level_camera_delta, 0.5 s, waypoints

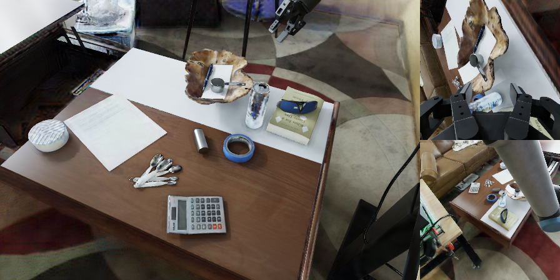R 240 482 883, -62 70 -36, 61 72 33, 55. Camera 691, 2 76 65, 100 -3 0

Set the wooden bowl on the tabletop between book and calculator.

R412599452498499499499
